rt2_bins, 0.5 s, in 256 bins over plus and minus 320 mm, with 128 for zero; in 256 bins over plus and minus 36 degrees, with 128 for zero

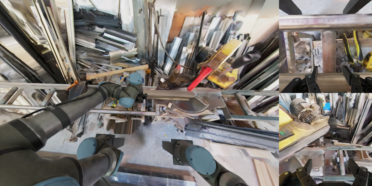R 378 -695 437, 49 -3 -87, 0 -100 4, 88. L 370 42 101, 0 0 -100, 0 100 0, 64. Camera 86 -14 777, 46 7 -89, 6 -100 -5

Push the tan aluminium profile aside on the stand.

0 128 128 128 128 128 128 0 128 128 130 128 128 127 68
